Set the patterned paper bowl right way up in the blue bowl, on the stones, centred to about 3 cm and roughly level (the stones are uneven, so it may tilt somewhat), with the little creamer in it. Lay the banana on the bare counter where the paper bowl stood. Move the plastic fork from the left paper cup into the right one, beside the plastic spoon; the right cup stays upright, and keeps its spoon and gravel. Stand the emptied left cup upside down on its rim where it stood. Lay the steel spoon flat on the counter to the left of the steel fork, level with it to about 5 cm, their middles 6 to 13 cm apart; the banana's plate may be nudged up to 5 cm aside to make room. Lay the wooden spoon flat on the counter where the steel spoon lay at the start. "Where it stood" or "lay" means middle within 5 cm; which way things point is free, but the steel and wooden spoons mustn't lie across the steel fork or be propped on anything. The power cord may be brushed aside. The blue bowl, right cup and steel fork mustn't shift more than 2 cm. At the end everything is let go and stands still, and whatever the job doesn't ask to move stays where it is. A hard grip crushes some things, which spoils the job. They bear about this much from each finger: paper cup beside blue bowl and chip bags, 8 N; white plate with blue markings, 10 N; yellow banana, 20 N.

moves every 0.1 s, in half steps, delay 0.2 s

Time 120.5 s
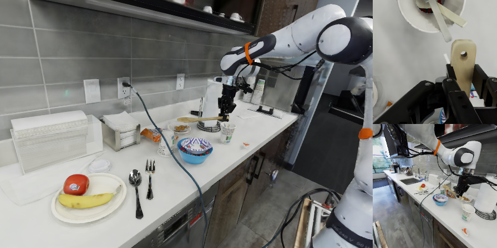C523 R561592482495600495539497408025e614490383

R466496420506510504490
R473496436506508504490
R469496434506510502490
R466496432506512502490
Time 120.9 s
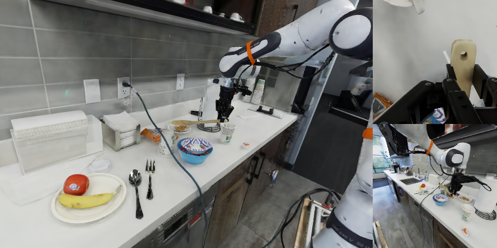C523 R555592471495600495535497407025e615486377

R460496426506514502490
R467496442506512504490
R463496442506516504490
R461496440506520504490
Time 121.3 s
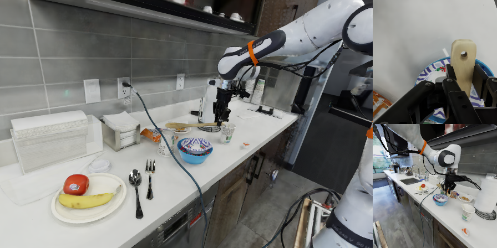C523 R550593460495600495530497405025e617484371

R453498433506524502490
R461498448508520502490
R457498446508524502490
R453498445506528502490
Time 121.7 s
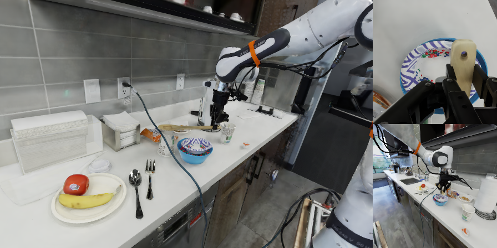C523 R543593449495600496520497402025e617482367

R447498439506534504490
R458498456506524504490
R456498456506526504490
R452498453506530504490
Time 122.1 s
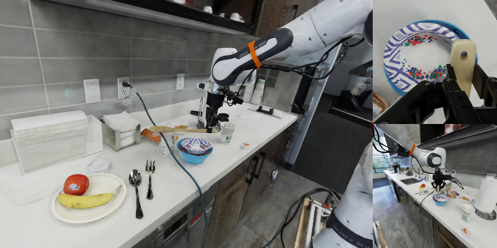C523 R536594440495600497507497400025e617481364

R445498447506534504490
R437500437506536504490
R435500434506538504490
R437500435506538504490
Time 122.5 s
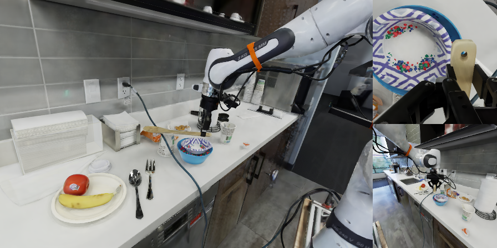C523 R528595430495600499490498401025e616481362

R437500437506538504490
R437500439506538504490
R435500440504538504490
R433508440504540504490
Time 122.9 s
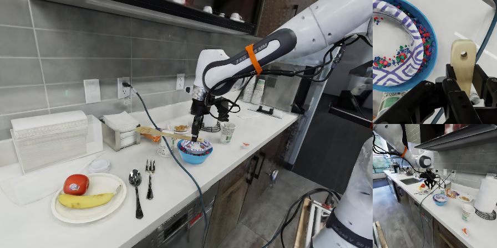C523 R519595418496600501472499404025e614481360

R431516442504542504490
R436520457504536504490
R438536463504540504490
R437546471504546504490
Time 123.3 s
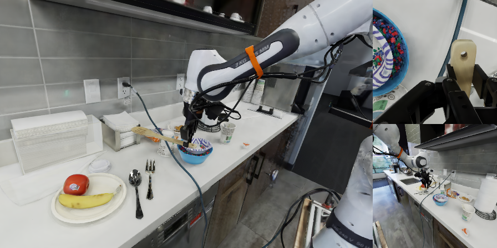C523 R512597408496600502454500411025e612482359

R449538485502536504490
R450546491502534504490
R452546497502534504490
R454546500502534504490
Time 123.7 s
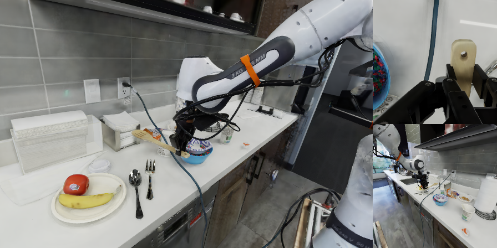C523 R507603402497600504438501422025e607483360

R460536502502524504490
R462530502502522504490
R466526506502520504490
R468524506502518504490
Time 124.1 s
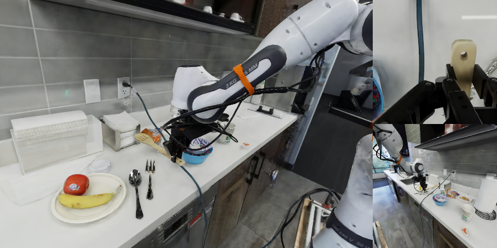C523 R504609400497600504428501430025e604485361

R470522508502516504490
R470522508504514504490
R471520510504514504490
R472520508504514504490
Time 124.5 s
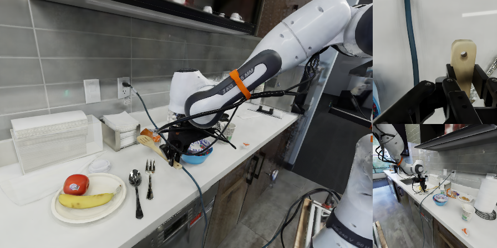C523 R503611399498600504423501436025e602486361

R472518508502512504490
R475514511502508504490
R477508515502506504490
R479504517
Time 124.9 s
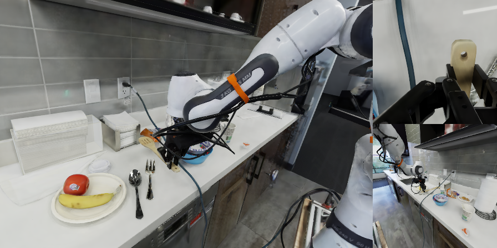C523 R502614398498600505420501440025e600487362

R479502515
R479502515
R481504513
R483504511
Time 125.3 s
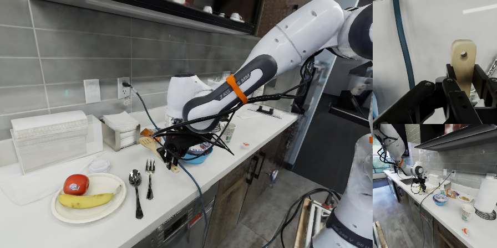C523 R501614399497600505419501441025e599488362

R489504509
R494502506
hold
hold
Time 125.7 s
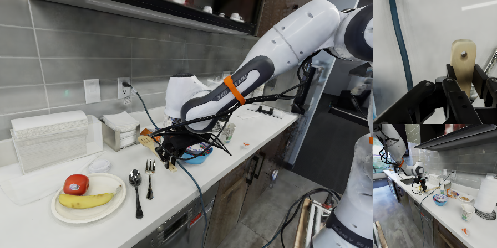C523 R499614400496600506419500441025e598488362

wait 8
R515512511
R527524521
R534538530
R536546532
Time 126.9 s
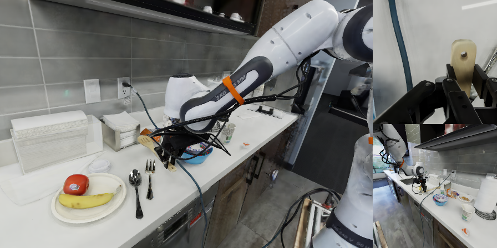C523 R500615402496600506418501442025e598489363

R527548523
R515546515
R506544506500494500490
R502544502500494500490
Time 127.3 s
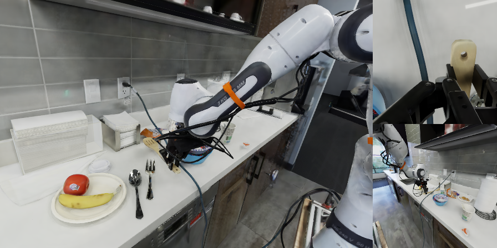C523 R504621405497600506418501443025e597490364

R502546502498494502490
R502546502
R502534502
R504532502
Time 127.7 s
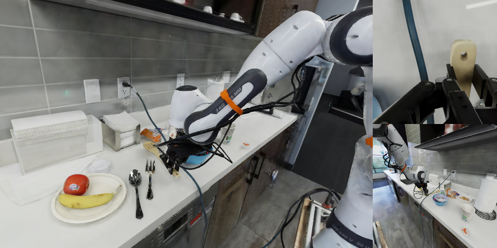C523 R504627405496600506418501443025e594492366

R504528502
R506526504
R506522504
R508522502
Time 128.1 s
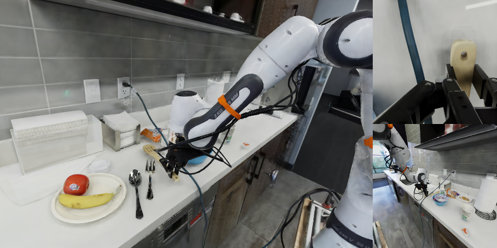C523 R503630405496600506418500443025e593493367

R508524502
R508524500
R508522502
R508518502
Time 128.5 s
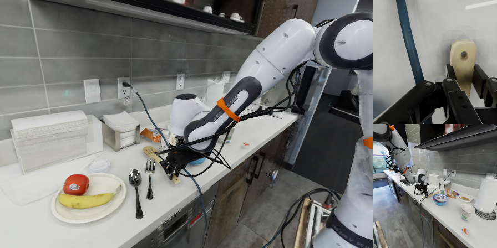C523 R504632405496600506418500443025e591494367

R506512502
R506510502
R506508502
R506508502500496500514
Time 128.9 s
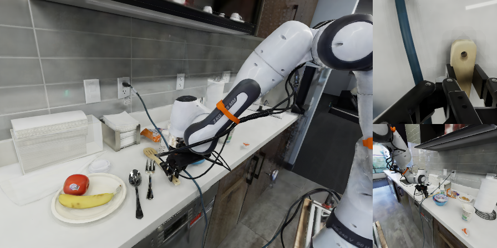C523 R504633405496600506418500443025e591494367

R506508502500496500509
R504506502500498500509
R504504502
hold
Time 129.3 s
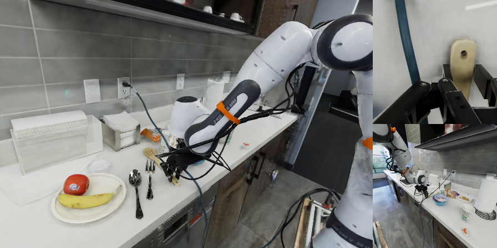C523 R504634405496600506419500441034e591494368

hold
hold
hold
hold
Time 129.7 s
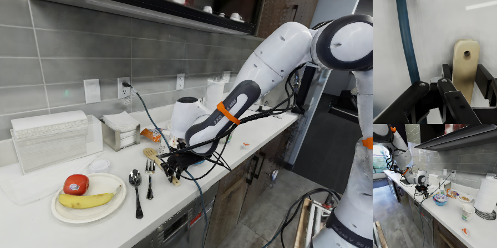C523 R505634405496600506419500441034e591494368

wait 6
R494460494
R488422491
R471394476500494500500
R458376466498490500500
R441398451498476504500
R429430444496466506500
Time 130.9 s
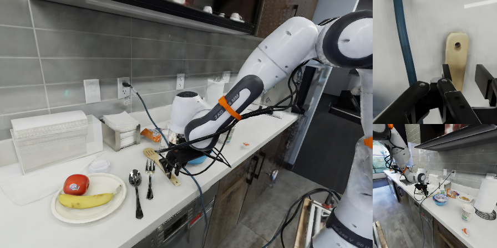C523 R500623403494600507421499438034e594492366

R443464451496470506500
R439486451494466506500
R431494450494460508500
R438496461494468506500
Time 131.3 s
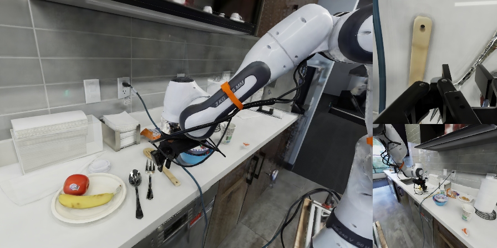C523 R492616396489599506433497426034e595490364

R426496458495464510508
R418496456497462512508
R428496464497468512505
R422498460497466512500
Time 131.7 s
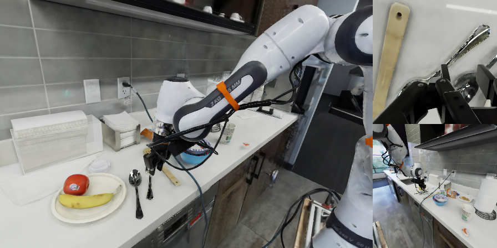C523 R484616391485599503447495416042e593492364

R416496457497462514500
R428496464497468512500
R422496460497466514500
R416496457499462514500
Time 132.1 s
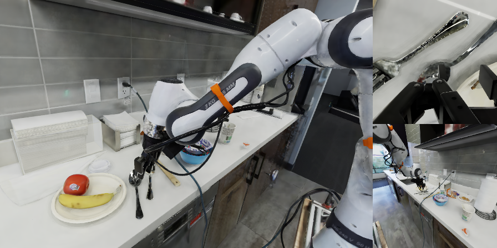C523 R475615384479598501463493407042e590494364

R428496466499468512500
R422496462501466514500
R416496459503462514500
R428496466501468512500
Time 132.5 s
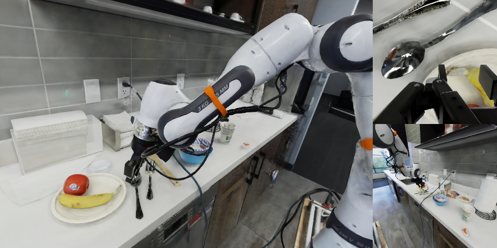C523 R465615378473596498483493402042e586498366

R426496466503468512500
R427498470505468514500
R429498470505468514500
R445500479503478510500
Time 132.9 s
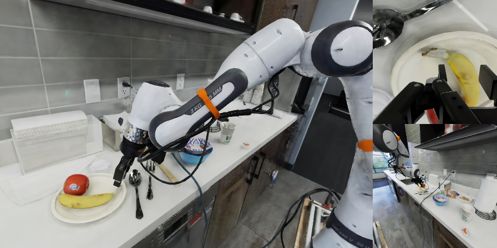C523 R456614372467594495500494400042e582501366

R451500483504480508500
R455498488504482508500
R457496486504484508500
R461496486504486506500
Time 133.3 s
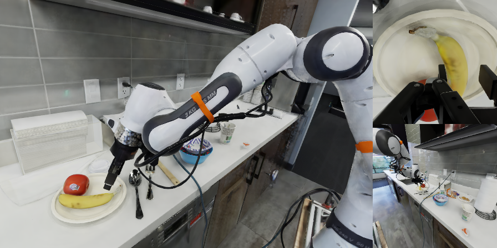C523 R451614369464593494509497400042e580504367

R465498488504486506500
R467498488504488506500
R467498488502488506500
R469500488502490504500
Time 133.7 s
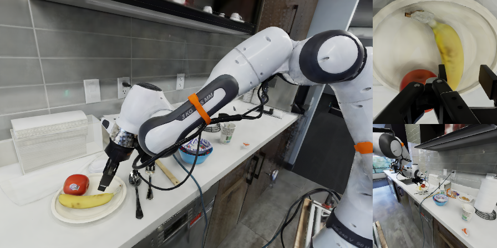C523 R448614367462592493515499401042e578506367

R470500490502490504500
R476500495502494502500
R482500497
R484500497
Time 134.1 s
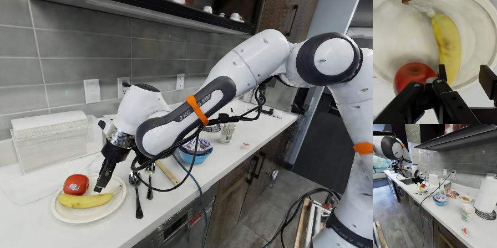C523 R445614366461592492520500402042e577507368

R486498497
R488498497
R490500497
R494502498
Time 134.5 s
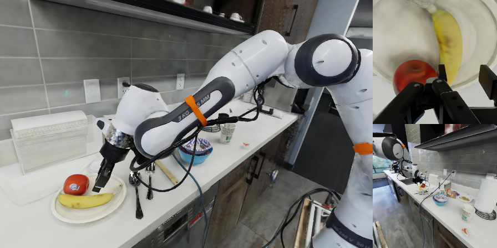C523 R444614366460591492520500402042e577508368

hold
hold
R504500504
R504500504
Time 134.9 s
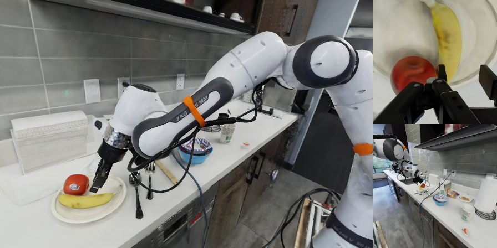C523 R443614365460591492520500402042e576509368

R504498504
R504498502
hold
hold
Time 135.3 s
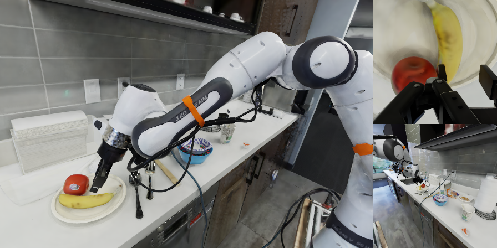C523 R443614366461592492520500402042e576509368

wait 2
R492514500
R482528499502500502500
R474538499
R474534497
R472534497502502502500
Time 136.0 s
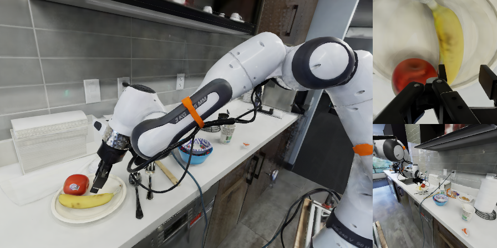C523 R443616366461592493521501402042e575510367

R470528498
R470524498
R472524499500504504500
R474524499500506504500
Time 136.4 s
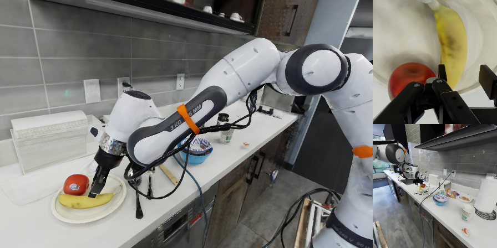C523 R441620365462592494522503403042e572513366

R476524499500506504500
R476522499500506504500
R478518497498506504500
R480514499498506506500
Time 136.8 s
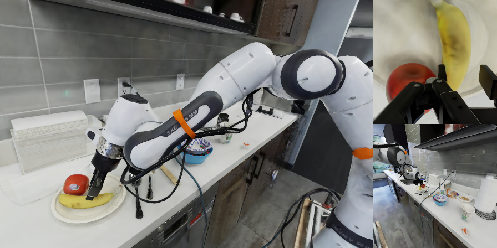C523 R439623365462592495523504403042e570516366

R484510499498506506500
R486508499498506504500
R488506499498506504500
R488506497498506504500
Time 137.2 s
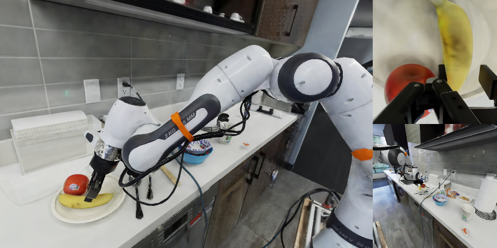C523 R438623365462592495522504403042e569517366

R490506497498504504500
R492504500
R496502500
hold
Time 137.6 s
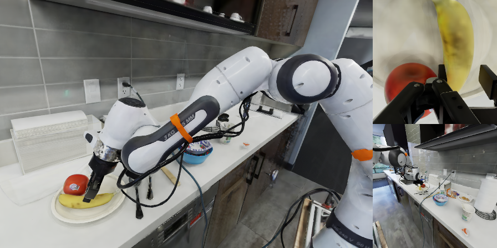C523 R437624365460592495520504402042e569518366

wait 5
R496508500
R490516499
R484526497
R480532497
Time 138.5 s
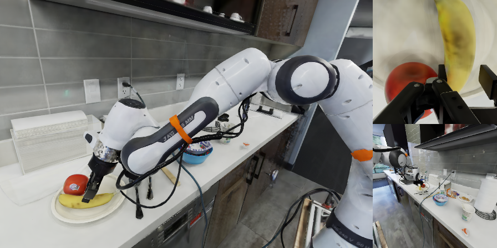C523 R436624365460591495520504402042e568519366

R480534497
R482534499
R484530499
R486528501
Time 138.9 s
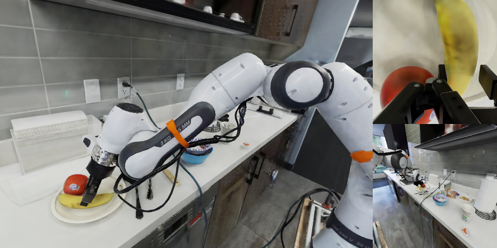C523 R434629364460592494520503402042e566522366

R488520501
R490512501
R492506504502500502490
R494502504502500502490
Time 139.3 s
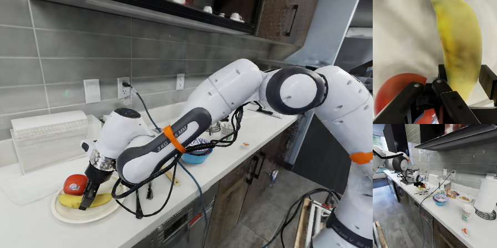C523 R433632364460592494520503402041e565525366

R496502502502500500494
R498504502
R498504502
hold
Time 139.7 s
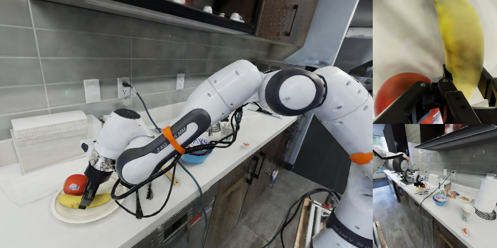C523 R433632364460591495521503402032e565525366

hold
hold
hold
hold
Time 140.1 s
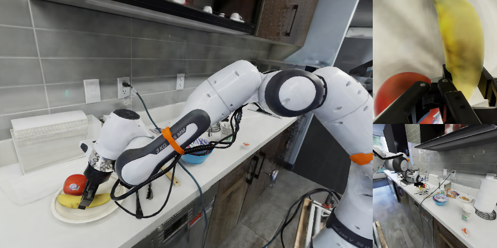C523 R433632365460591495520504402033e565525365

R503490490
R505478480
R505444480
R507410480
R509378486
R515358491
R521350491
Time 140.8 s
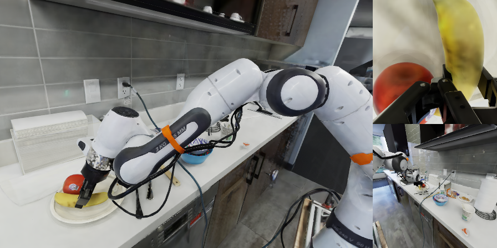C523 R430623363458591496520505402033e566522364

R523350489
R525392489496500496500
R527434489494500496500
R527470489494500496500
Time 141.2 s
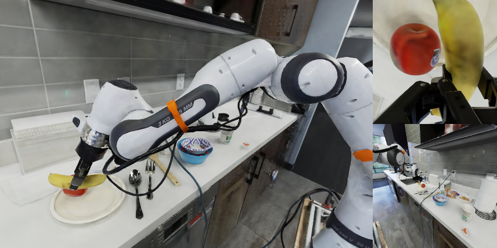C523 R430606363458591497520506402033e569515363

R527490489494498494500
R527494489494498494500
R525490489494498496500
R521488491
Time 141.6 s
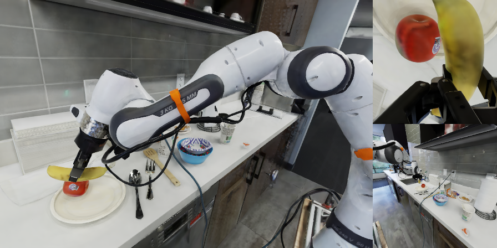C523 R431604363459591497519506402033e571513362

R518486493
R514488497
R508492498
R504498500
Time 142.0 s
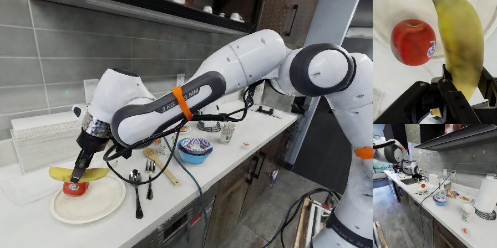C523 R433602362460591495519503402033e572511363

hold
R496504502
R494504502
R494502502
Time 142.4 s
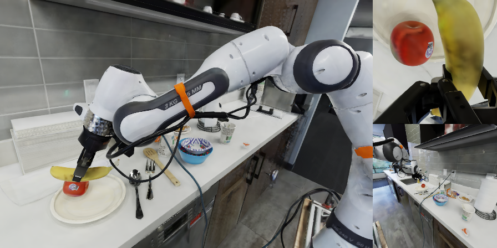C523 R434602362460592495520503402033e573510363

R494502502
R494502502
R494502502
R494502502
R494502500
R519500515496512498500
R546500531494524494500
R562498537493530490500
R584494545493536488500
R598488545493540488500
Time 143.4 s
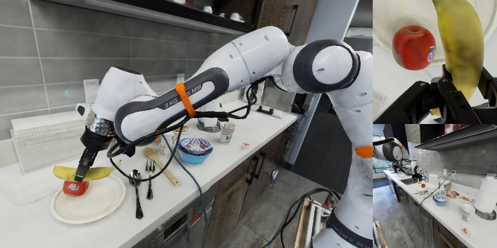C523 R436603365462592495515501401033e575509363

R598486541495540488500
R604486542495540486500
R608486542495542486500
R602488537495540486500
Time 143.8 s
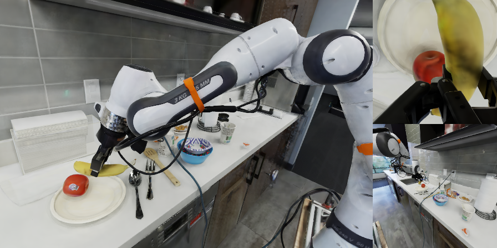C523 R446603372466594497498496400033e580503364

R606488540495542486500
R608488540495544486500
R600488535495540488500
R604486538495542488500
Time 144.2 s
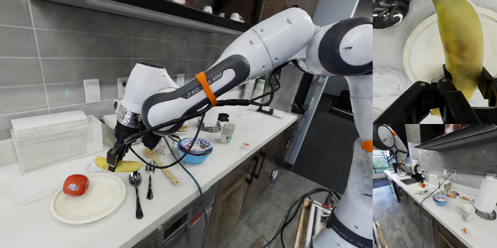C523 R458603378471596500479494402033e586497363

R606486540497544488500
R598486535497540488500
R600486535497542490500
R602486537497544490500
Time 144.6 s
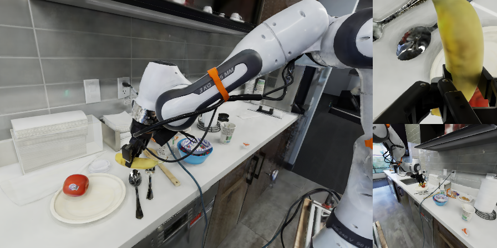C523 R470602385476597503461493408033e592492361

R596486535499540490500
R600486535499542490500
R600484537501544490500
R594484533501542490500
